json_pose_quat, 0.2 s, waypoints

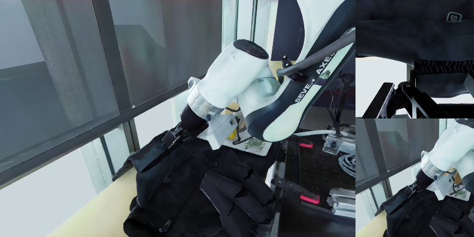R 642 214 153, 63 2 -77, -1 100 2, 69. Camera 341 578 444, 54 -73 -41, -82 -56 -9
{"arm": {"position": [0.642, 0.214, 0.153], "rotation": [0.336, 0.001, 0.942, 0.012], "gripper": 0.069}}

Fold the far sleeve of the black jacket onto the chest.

{"arm": {"position": [0.627, 0.209, 0.143], "rotation": [0.331, -0.002, 0.944, 0.004], "gripper": 0.032}}
